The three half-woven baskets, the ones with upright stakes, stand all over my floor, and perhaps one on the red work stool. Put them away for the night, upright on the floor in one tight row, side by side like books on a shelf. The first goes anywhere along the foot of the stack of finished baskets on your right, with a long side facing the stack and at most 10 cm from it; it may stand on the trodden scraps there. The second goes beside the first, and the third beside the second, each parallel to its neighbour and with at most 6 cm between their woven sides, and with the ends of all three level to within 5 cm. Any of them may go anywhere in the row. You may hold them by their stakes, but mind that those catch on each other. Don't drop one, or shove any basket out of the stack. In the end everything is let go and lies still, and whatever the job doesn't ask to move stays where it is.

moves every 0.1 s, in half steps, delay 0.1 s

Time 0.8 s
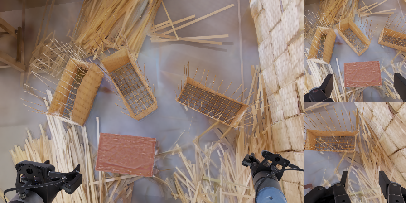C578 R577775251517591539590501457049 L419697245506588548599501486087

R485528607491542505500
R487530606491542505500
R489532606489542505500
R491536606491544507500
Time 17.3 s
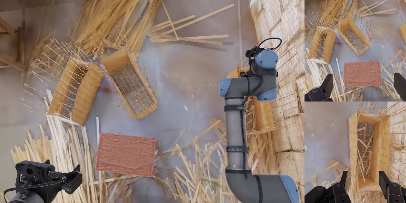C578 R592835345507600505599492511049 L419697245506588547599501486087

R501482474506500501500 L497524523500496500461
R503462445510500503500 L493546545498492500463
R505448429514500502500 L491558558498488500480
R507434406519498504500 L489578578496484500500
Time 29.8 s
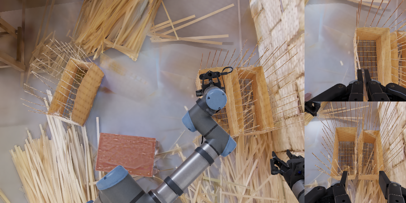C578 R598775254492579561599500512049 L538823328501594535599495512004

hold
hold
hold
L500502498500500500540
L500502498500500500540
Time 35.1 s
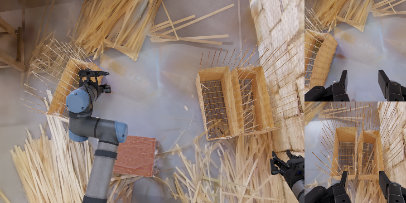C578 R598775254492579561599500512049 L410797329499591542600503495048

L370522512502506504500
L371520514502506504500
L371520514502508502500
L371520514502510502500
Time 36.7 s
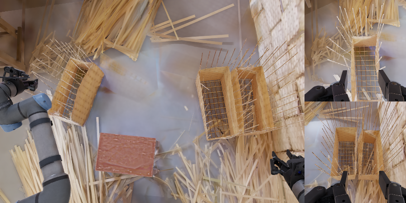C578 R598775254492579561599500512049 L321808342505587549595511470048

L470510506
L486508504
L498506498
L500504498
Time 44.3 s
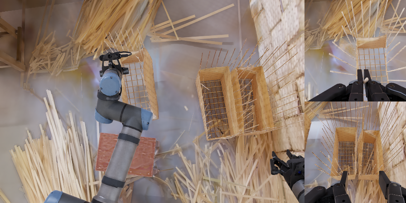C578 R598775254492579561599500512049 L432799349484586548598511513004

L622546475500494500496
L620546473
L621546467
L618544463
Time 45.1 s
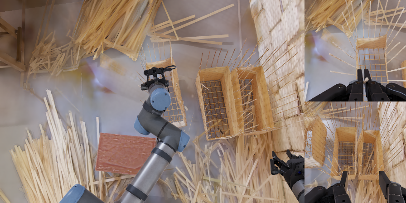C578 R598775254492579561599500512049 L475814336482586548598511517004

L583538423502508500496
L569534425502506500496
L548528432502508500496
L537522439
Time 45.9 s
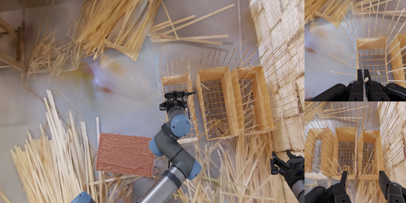C578 R598775254492579561599500512049 L493823315486586549599510511004

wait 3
L504506502
L508510503
L512514503502502502496
L514514502
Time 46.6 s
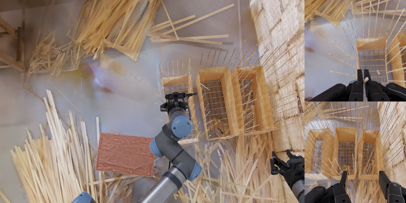C578 R598775254492579561599500512049 L494824315486586550599510511004

L514514502
L514516502
L514514502
L514516502
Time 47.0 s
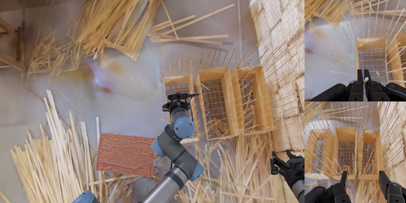C578 R598775254492579561599500512049 L497826315486585551599511510004

L510516503
L506516501
L502514500
L500516500
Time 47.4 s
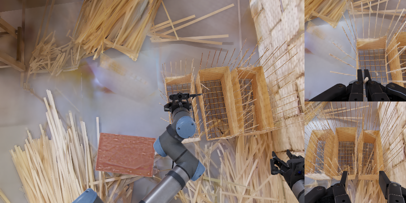C578 R598775254492579561599500512049 L498828315486585551599510510004

L502514500
L502516498
L500514496
L500500500500500500496
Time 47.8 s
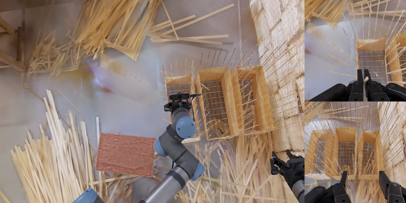C578 R598775254492579561599500512049 L498828316486585552599510510004

hold
hold
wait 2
L500502500500500500540
L500502500500500500540
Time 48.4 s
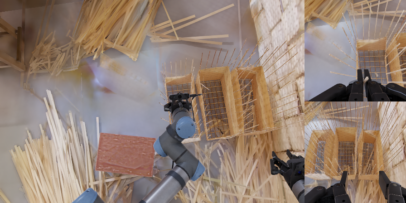C578 R598775254492579561599500512049 L498828316486585552599510510004

L500502500500500500540
L500502500500500500529
L500502500500500500516
hold
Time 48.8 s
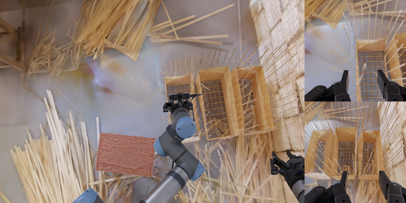C578 R598775254492579561599500512049 L498828316486585552599510510046

hold
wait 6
L503484490
L506466479
L511434460
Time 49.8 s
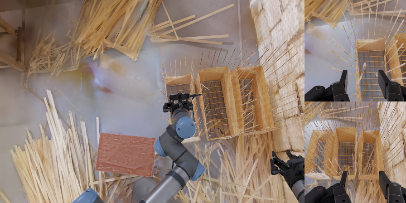C578 R598775254492579561599500512049 L498827315486585551599510510048

L512414450
L514406448
L512412452
L509446473
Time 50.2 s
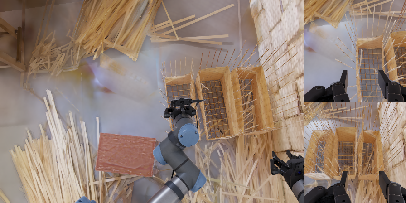C578 R598775254492579561599500512049 L500814307486585551599510510048

L505474487
L500496500
hold
hold
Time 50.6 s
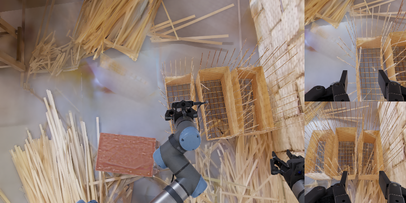C578 R598775254492579561599500512049 L501809304486585551599510510048

hold
hold
hold
hold
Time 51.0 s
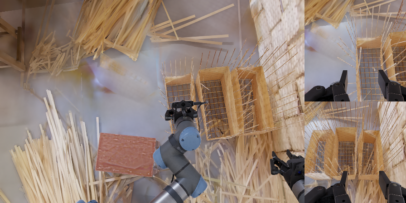C578 R598775254492579561599500512049 L501809304486585552599510510048

hold
hold
hold
hold
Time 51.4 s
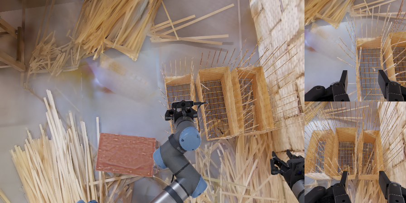C578 R598775254492579561599500512049 L501809304486585552599510510048

hold
hold
hold
hold
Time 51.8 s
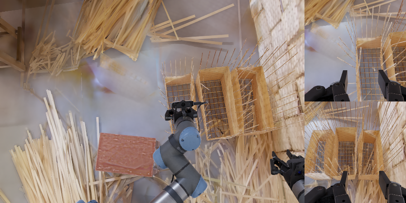C578 R598775254492579561599500512049 L501809304486585552599510510048

done
